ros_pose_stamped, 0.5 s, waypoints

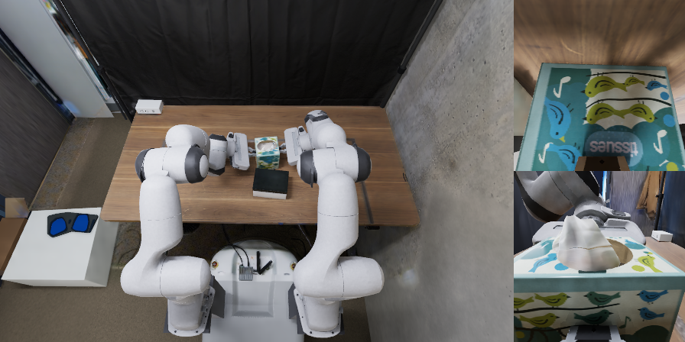R 644 -120 88, -5 94 -35, 100 6 0, 0. L 628 9 83, 9 -92 -38, 99 11 -2, 0. Camera -148 -31 1191, 52 2 -86, 1 -100 -2
right_pose: {position: {x: 0.6444, y: -0.1199, z: 0.0883}, orientation: {x: -0.564, y: -0.598, z: -0.392, w: 0.414}}
right_gripper: {position: 0.0000}
left_pose: {position: {x: 0.6285, y: 0.0089, z: 0.0827}, orientation: {x: 0.550, y: 0.622, z: -0.379, w: 0.409}}
left_gripper: {position: 0.0000}

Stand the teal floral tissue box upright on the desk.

right_pose: {position: {x: 0.6291, y: -0.1461, z: 0.0875}, orientation: {x: -0.554, y: -0.603, z: -0.387, w: 0.424}}
left_pose: {position: {x: 0.6168, y: 0.0278, z: 0.0825}, orientation: {x: 0.554, y: 0.606, z: -0.388, w: 0.420}}
